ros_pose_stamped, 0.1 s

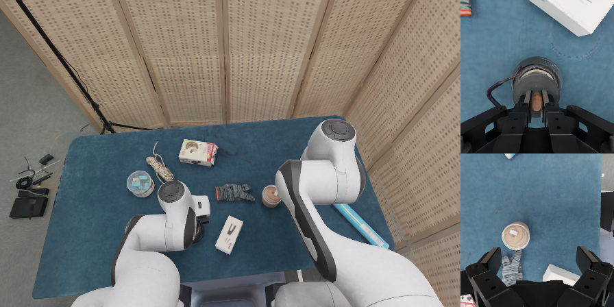R 327 -245 306, 0 -1 -100, -100 0 0, 85. L 261 137 116, -2 -1 -100, -99 -16 2, 10. Camera 18 -12 1085, 49 0 -87, -1 -100 0
right_pose: {position: {x: 0.3266, y: -0.2447, z: 0.3055}, orientation: {x: 0.707, y: -0.707, z: 0.003, w: 0.003}}
right_gripper: {position: 0.0850}
left_pose: {position: {x: 0.2614, y: 0.1366, z: 0.1162}, orientation: {x: 0.763, y: -0.646, z: -0.002, w: 0.009}}
left_gripper: {position: 0.0105}

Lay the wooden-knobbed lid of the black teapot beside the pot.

left_pose: {position: {x: 0.2604, y: 0.1423, z: 0.1204}, orientation: {x: 0.765, y: -0.644, z: 0.000, w: 0.002}}
left_gripper: {position: 0.0000}
